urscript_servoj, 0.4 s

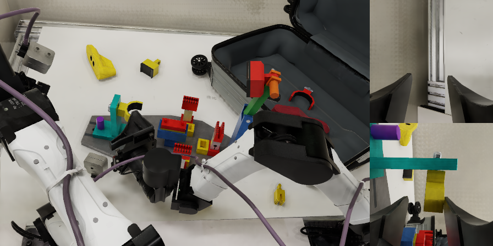R joints 79 139 76 61 50 -89, 251 195 99, 87 49 -2, 1 2 100, 48. L joints 36 37 43 -42 10 44, 188 439 200, 74 33 -58, 1 -87 -49, 47. Camera -252 190 710, 63 -15 -76, -8 -99 13
servoj([1.3777, 2.4254, 1.3235, 1.0712, 0.8760, -1.5564]) # right
rq_move(114) # right
servoj([0.6292, 0.6531, 0.7514, -0.7328, 0.1668, 0.7707]) # left
rq_move(117) # left

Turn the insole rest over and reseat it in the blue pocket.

servoj([1.4321, 2.2174, 1.1351, 0.9910, 0.9575, -1.3729]) # right
rq_move(115) # left
